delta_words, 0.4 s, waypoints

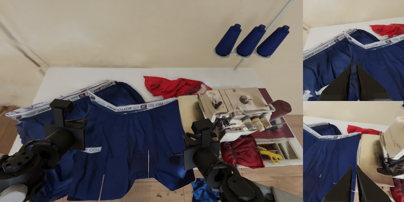R 140 426 128, -19 63 75, 97 -1 25, 10. L -196 427 170, 10 64 76, 99 -1 -12, 14. Base. Camera 573, 5 85 52, 100 -6 0

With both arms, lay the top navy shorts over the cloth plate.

R right 2 up 4 near 5 tipaway 0 close 10 L right 7 up 4 near 1 tipaway 0 close 14 B500500500
